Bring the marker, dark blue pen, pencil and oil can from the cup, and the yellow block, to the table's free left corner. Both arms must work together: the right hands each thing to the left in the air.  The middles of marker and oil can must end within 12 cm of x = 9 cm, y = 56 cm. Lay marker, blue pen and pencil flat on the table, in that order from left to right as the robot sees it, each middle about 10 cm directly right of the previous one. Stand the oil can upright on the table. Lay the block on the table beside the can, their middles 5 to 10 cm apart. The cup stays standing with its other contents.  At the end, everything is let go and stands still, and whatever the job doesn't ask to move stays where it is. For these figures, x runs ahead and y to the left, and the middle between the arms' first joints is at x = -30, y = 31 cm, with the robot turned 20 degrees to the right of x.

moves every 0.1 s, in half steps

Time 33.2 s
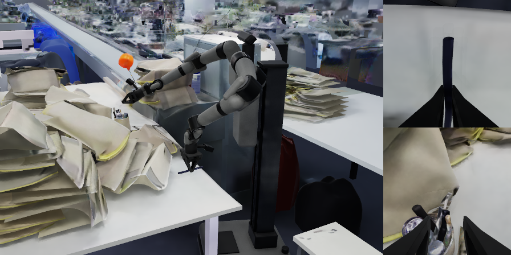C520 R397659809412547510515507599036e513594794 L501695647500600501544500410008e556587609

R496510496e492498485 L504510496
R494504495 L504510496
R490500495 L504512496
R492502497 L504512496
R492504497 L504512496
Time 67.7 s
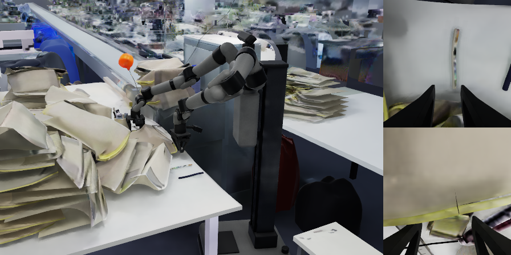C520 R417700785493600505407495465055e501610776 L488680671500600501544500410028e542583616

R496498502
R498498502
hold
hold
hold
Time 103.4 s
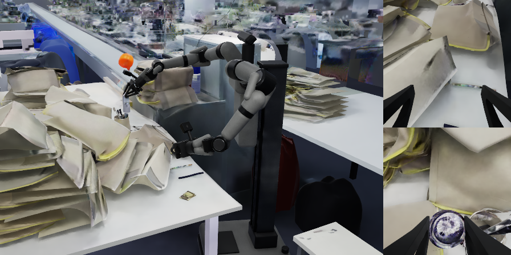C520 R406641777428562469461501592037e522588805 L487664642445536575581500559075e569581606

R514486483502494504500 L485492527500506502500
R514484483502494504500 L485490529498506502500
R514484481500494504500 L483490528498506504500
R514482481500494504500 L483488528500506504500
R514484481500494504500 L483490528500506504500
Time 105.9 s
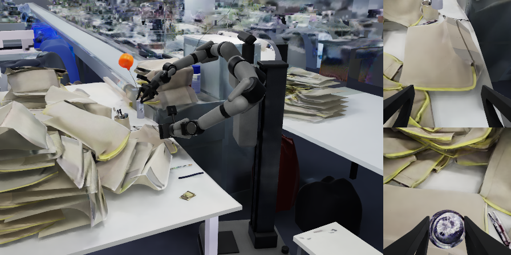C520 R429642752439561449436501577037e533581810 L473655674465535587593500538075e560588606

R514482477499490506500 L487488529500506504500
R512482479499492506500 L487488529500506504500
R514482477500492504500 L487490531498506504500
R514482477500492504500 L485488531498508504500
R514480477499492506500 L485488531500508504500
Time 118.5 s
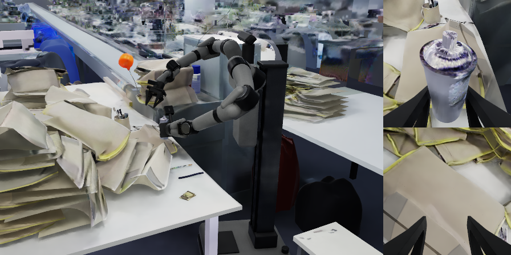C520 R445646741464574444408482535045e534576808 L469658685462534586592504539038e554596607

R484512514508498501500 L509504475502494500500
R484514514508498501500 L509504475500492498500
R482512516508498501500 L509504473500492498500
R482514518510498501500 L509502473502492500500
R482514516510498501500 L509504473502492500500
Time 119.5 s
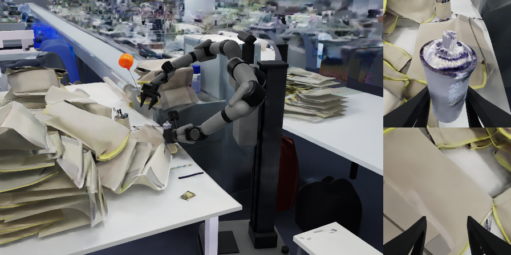C520 R437651748465580452407476528045e529579807 L473660672453533582587503548038e560592606

R484514514508498501500 L507506471500492500500
R484512514508498501500 L507506471500492500500
R484512514508498501500 L507508469502492500500
R482512516508498503500 L508508467502492500500
R482514516508498501500 L510510465500492498500
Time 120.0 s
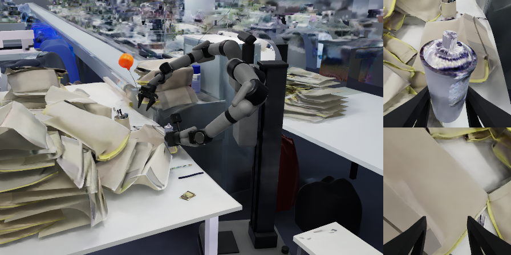C520 R434653751465583457407473524045e527581805 L475661667450532580585503552038e562590606

R485512512508496501500 L506508462498492498500
R485510512508496503500 L504508458498490500500
R483512512508498503500 L505512454498490500500
R482512514508498501500 L505514450498488498500
R483512512508496501500 L505512450496488498500
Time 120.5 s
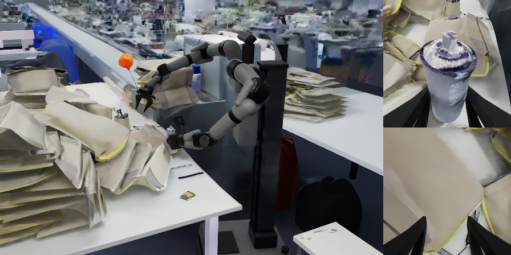C520 R430656754465586462407471520045e524582804 L478662661446531578583502556038e564589606

R485510512508496501500 L503510452496488500500
R485510512506496503500 L503508456498490500500
R483512512506496503500 L506508464500492500500
R482512514508498503500 L508508467500492498500
R483514512508498501500 L509508469502492498500
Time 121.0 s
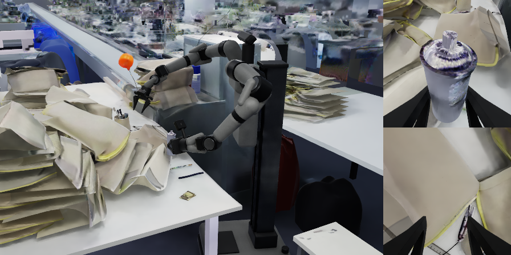C520 R426658757465587467407468515045e522584803 L479664652441532574578503562038e566587606

R485512510508496501500 L509506473502494500500
R485512512508496501500 L511506471500494500500
R485510512508496503500 L511506471500494500500
R483510512508496503500 L510506467500492500500
R483512512506496501500 L510508467500492498500
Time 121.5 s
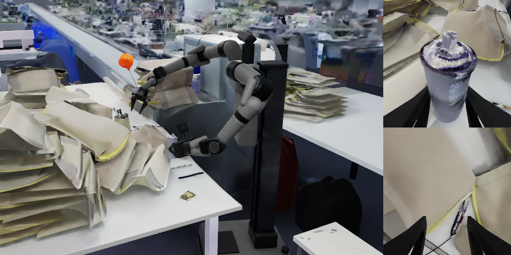C520 R422661760464589472407466510045e520586801 L481666645437532571575503566038e567586606

R485512510506498501500 L509506471502494498500
R485512510508498501500 L509506471502494500500
R485514510508496501500 L509510471500494500500
R484514514508496501500 L509510471500492500500
R482512514508496503500 L509510469500492500500
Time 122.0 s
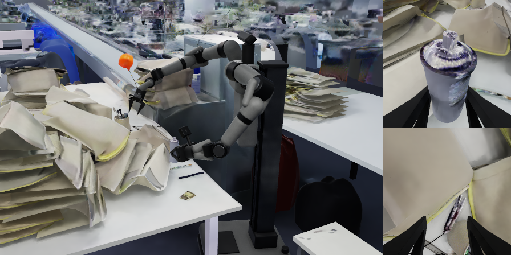C520 R419663763464591477407465506045e517587799 L482667639433531568572502570038e567586606

R485510510506496503500 L509508473502494500500
R487512509506496501500 L505512472500494498500
R485514512508498501500 L505514474500494498500
R483514512508498501500 L503516474502494500500
R485512510508496501500 L503516474502494500500
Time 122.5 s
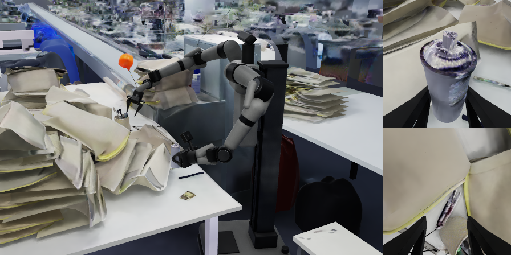C520 R415666766463591482407463502045e515589796 L484671632430532563567502574038e567588605

R487510511506496503500 L502514480502494500500
R487512511506496503500 L500512482
R484514514508496501500 L498514478500494502500
R483514512508496501500 L499516476500494502500
R483512510508496501500 L499516476502494500500
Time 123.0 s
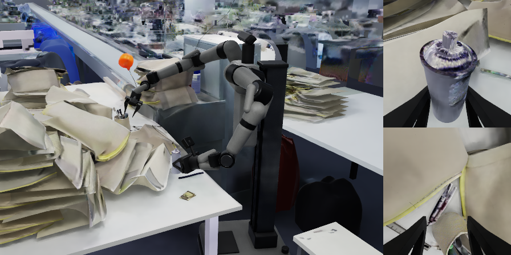C520 R411668769463592487408462497045e512591794 L485675627427532560564501577038e567591605

R487512509506496501500 L499514476502494500500
R487514511506496501500 L500514480502494502500
R487514513508496501500 L498514480502494502500
R487514513508498501500 L498516478502494500500
R487512509506496501500 L498514480502496500500
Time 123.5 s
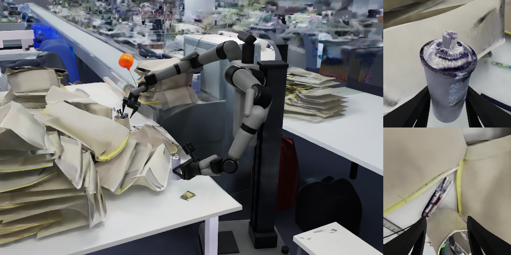C520 R407670772462592492408461492045e510594791 L485679621423531556559501581038e566595605

R487512509506496501500 L498512482500496502500
R493510507 L499508490
R495510508502498500500 L499508492502498502500
R493508511504498500500 L497508490
R492510517 L499510490500498500500
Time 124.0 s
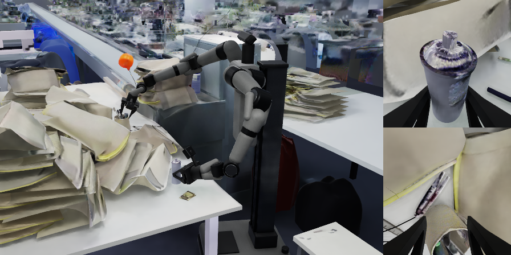C520 R404672775461592495409461489045e508595789 L485682617422531554557501582038e566598605

R493510511504498500500 L499510492
R495510510 L499510492500498500500
R495510510 L499510492
R497506508 L498504496
R499506508 L496502498
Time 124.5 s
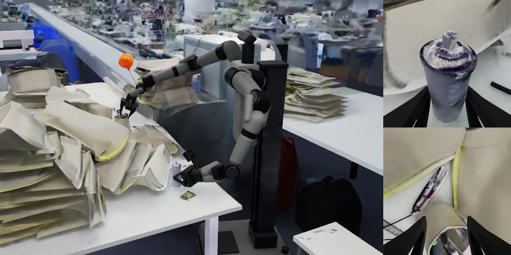C520 R403673777461592497409460488045e507596788 L485685616421532553556500583038e565600605

R499506508 L498504498
R497508512502498500500 L498506498
R499508512 L500508498
R499508510 L498506498
R499506510 L498506498
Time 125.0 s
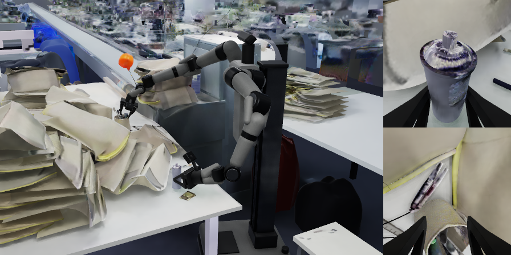C520 R402674779460592497409460487045e507597787 L485687615421532553556501583038e565602605

R499506512 L498506500
R499506508
R499506508 L498502500
R499506508 L498504498
R499508510 L500506498
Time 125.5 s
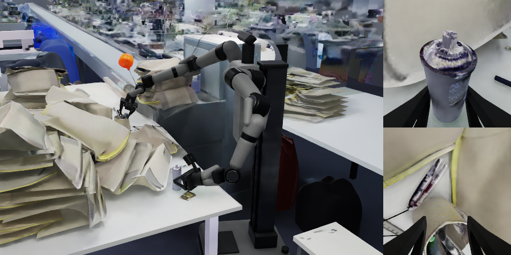C520 R401674781460592497409460487045e506598786 L485689615421532553556501583038e565603605

R501508508 L500504498
R502506502 L498500500
R502504500 L496498500
R502504500
R502502502
R502502502
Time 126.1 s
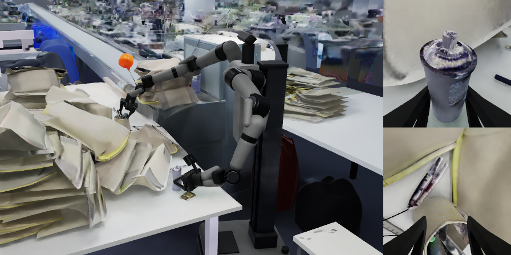C520 R402675781460592497409460486045e506598786 L485689615421531553556501583038e565604605

hold
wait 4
R500500504502500500494 L500500500500498502522
R499502508502500500494 L500500498500498502522
R498504516500500500488 L509498495500500500516
R498506520500500500488 L517496488
